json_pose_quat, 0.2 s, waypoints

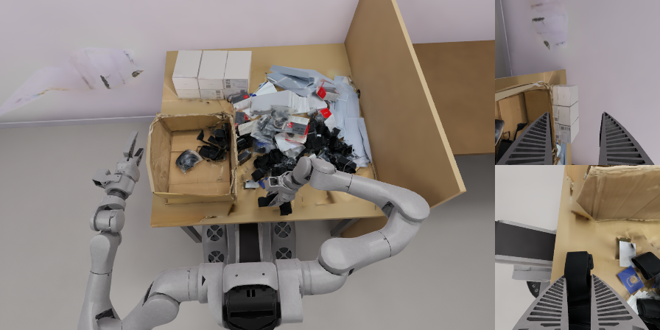R 344 -101 92, -4 38 -93, 100 7 -2, 36. L 514 402 354, 95 -7 -29, 29 -5 96, 78. Camera -46 -7 1330, 42 0 -91, -5 -100 -2
{"right": {"position": [0.344, -0.101, 0.092], "rotation": [0.147, -0.671, -0.716, -0.125], "gripper": 0.036}, "left": {"position": [0.514, 0.402, 0.354], "rotation": [0.431, 0.598, 0.536, 0.411], "gripper": 0.078}}

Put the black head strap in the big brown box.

{"right": {"position": [0.353, -0.090, 0.152], "rotation": [0.145, -0.671, -0.715, -0.130], "gripper": 0.028}, "left": {"rotation": [0.426, 0.599, 0.541, 0.410], "gripper": 0.080}}
